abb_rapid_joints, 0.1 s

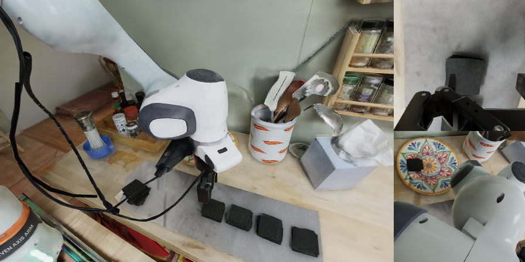R joints -13 12 -33 -137 14 147 19, 339 -368 57, 0 0 -100, 98 21 0, 76. Camera 34 -536 524, 68 44 -58, 49 -87 -7
MoveAbsJ [-13.0,12.5,-33.2,-137.0,14.4,147.3,18.6], vmax, fine, tool0;
g_MoveTo 76.3;

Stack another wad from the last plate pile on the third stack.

MoveAbsJ [-9.8,10.7,-28.2,-134.7,13.8,144.1,7.8], vmax, fine, tool0;
g_MoveTo 75.6;
